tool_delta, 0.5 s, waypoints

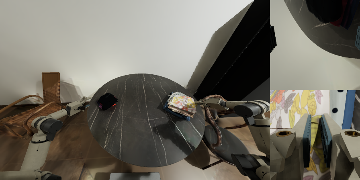R 552 503 454, -14 70 70, 83 46 -30, 9. L -409 502 474, 24 43 87, -38 87 -32, 74. Base. Camera 650, 0 62 79, 100 0 0

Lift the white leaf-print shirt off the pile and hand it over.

R514484481500500500491 L500500500500500500501 B500500500
